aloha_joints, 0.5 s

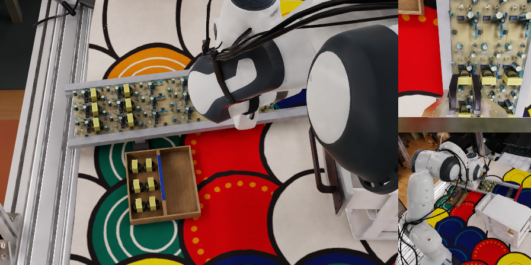R joints -4 29 14 -121 -16 155 -33, 591 110 63, 11 2 -99, 98 15 11, 17. Camera -7 207 892, 54 -3 -84, -2 -100 2
[-0.077, 0.502, 0.243, -2.119, -0.275, 2.711, -0.569, 0.21]

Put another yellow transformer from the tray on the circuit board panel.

[-0.076, 0.504, 0.242, -2.115, -0.276, 2.711, -0.568, 0.40]
